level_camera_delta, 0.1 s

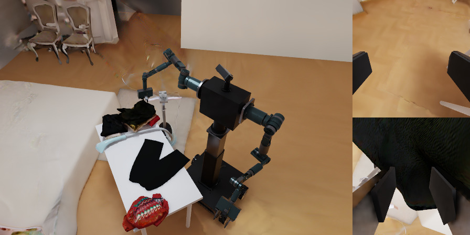R -322 1639 1878, -6 100 -2, -92 -7 -39, 35. L 301 1660 651, -49 66 -58, -76 0 65, 80. Base. Head -28 49. Camera 1845, 0 71 71, 100 0 0

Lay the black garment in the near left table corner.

R500500500500500500499 L500500500 B500500500
